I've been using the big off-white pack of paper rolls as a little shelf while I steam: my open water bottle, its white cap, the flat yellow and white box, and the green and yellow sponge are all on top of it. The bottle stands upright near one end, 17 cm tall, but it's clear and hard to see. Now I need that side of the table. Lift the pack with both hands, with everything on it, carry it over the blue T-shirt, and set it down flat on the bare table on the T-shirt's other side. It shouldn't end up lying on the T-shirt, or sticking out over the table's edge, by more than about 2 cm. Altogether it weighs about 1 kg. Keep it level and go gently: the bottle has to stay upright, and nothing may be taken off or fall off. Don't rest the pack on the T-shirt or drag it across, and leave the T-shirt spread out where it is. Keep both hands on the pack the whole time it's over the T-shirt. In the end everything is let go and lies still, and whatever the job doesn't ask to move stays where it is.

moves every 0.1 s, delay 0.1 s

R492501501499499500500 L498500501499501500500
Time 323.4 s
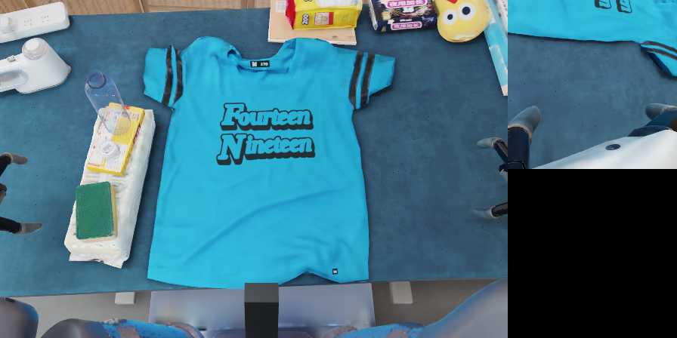C567 R601683322452577541514460591102e622609251 L403678313546579541471470591101e384599245

R484502503497498500500 L495501502
R467505506494497501500 L492505506496502500500
R456507507493496502500 L491508509494503500500
R443507507491495503500 L491510512493504500500
R439508508490494502500 L493513514492505500500
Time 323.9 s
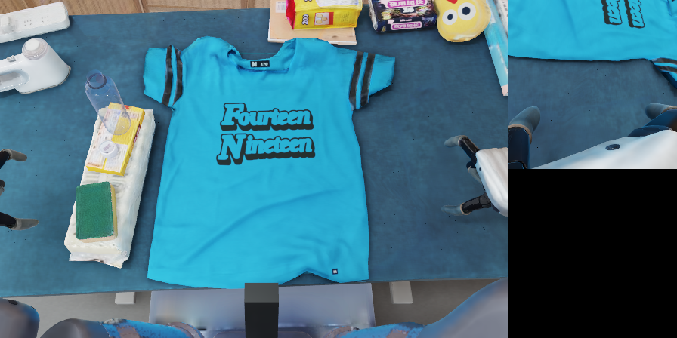C567 R586685324450580532510468594102e622608256 L400680316548580534474476593101e384596249

R435506508490494504500 L495514515492505501500
R435507507489494503500 L496514515492505500500
R433506505489494504500 L497515514492505500500
R433506504489494504500 L497515515492505501500
R433506503489494504500 L499515515492505500500
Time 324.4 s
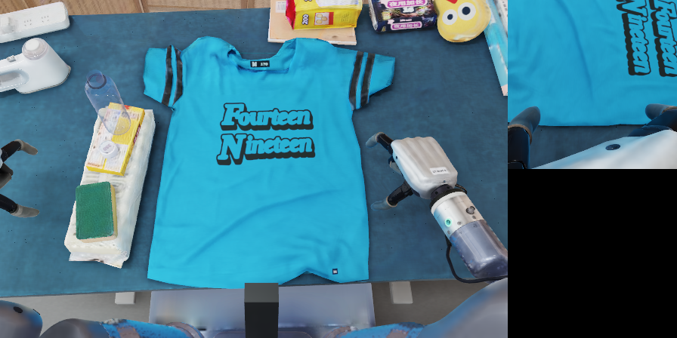C567 R553689326445583511500486599102e617612269 L399687323552583519481490598101e385594258

R433506502489494504500 L499515514492505500500
R433506501489494503500 L500516514492505500500
R432506501489494503500 L501517514492505500500
R431506500490494504500 L501517513492505500500
R433507500490494503500 L501518513492505500500
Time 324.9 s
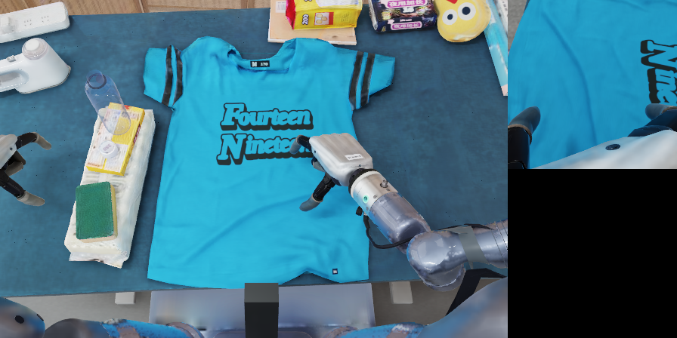C567 R520692327442581490489505599102e602620288 L398695331555584503489504599101e387595268

R434508499489494502500 L501518513493505500500
R433508498489494502500 L502518512493505500500
R433510496490494503500 L503519510492505500500
R434511496490493503500 L503519511492506500500
R439512495490493502500 L502518509493506501500
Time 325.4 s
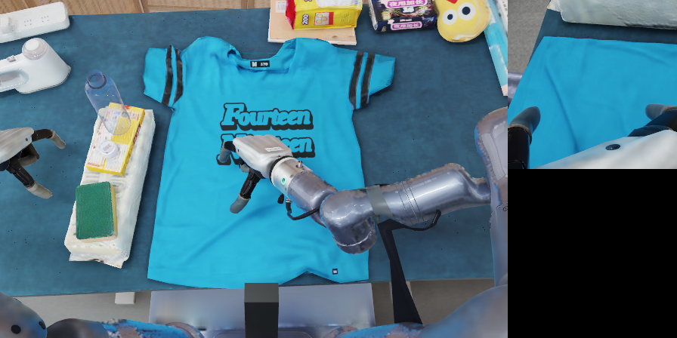C567 R487698326441575470479523595102e577623302 L399703337557581487497518598101e392600277

R443511495491494502500 L503517507494505501500
R453512494492495502500 L503515505494504500500
R461512495493496502500 L503514503495504500500
R474510496495497501500 L503510502497503501500
R483506496497498501500 L503507500
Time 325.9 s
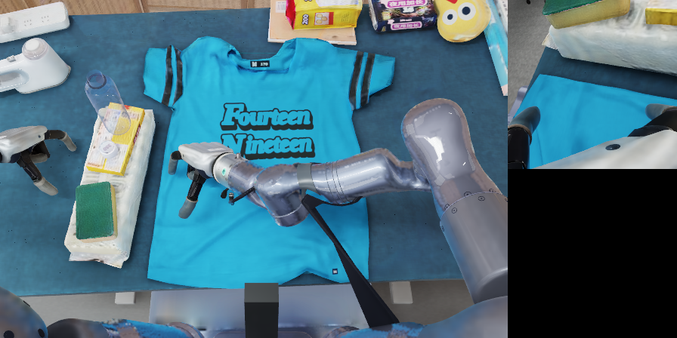C567 R464704324443568455471535589102e557623305 L400710340556579475503528596101e397608283

R492503498 L501503500
R497501499
hold
hold
R494501500 L505500499
R488503501 L510500499
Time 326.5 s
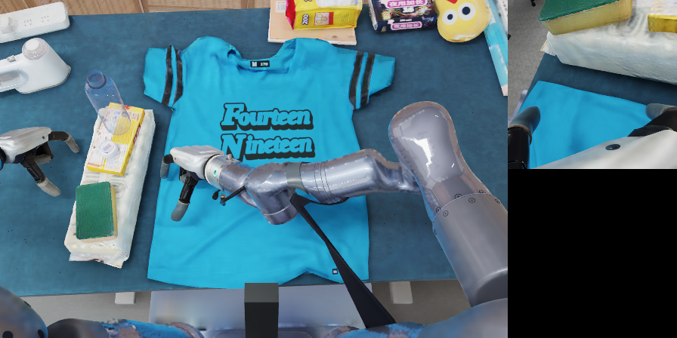C567 R460706324443567453470536588102e552624304 L401712339555580474504529596101e397608284

R480504500 L520498500
R475505500 L524498500
R478502499 L522498500
R483500499e479493498 L516498500
R487498498e484492500 L515497500500501498500
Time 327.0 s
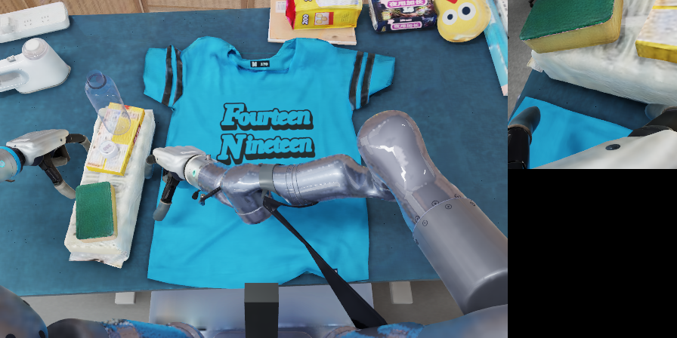C567 R451707325443567453470536588102e544624302 L409712339555579474504529596101e397604285

R489498495500497501500 L516496500500501496500
R488496492499497502500 L517496501501502496500
R486494490499496503500 L522496501501502495500
R484493487498496504500 L527495501501503494500
R482491485498495504500e492494500 L532494501501503493500
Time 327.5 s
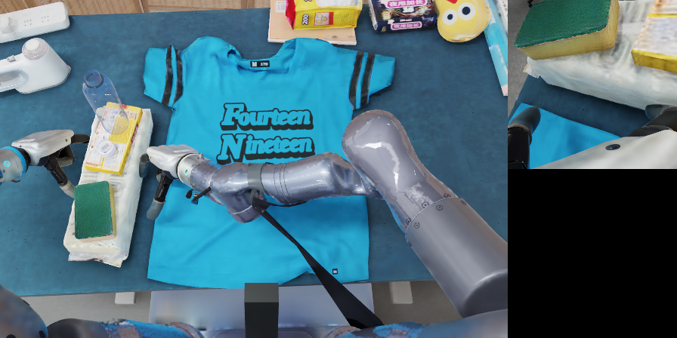C567 R449707325443568453470536588102e540622302 L412712338555579473504529596101e397603285

R481489484498495505500e491491501 L533492502502503492500
R480487483498494505500 L535490502502503491500
R481482483499494505500 L535485503502503491500
R481478483498494505500 L535481503502504491500
R481475484498494505500 L535477505503504491500
